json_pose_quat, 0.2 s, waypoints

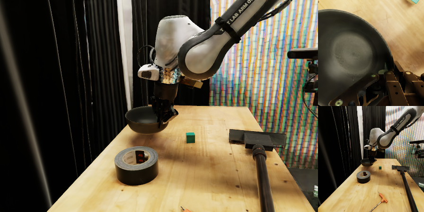R 588 -102 95, 18 -16 -97, -74 63 -25, 4. Camera 425 510 364, 25 -92 -30, -97 -25 -4
{"arm": {"position": [0.588, -0.102, 0.095], "rotation": [0.050, -0.414, 0.902, -0.114], "gripper": 0.004}}

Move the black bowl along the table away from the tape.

{"arm": {"position": [0.584, -0.206, 0.095], "rotation": [0.052, -0.414, 0.902, -0.113], "gripper": 0.000}}
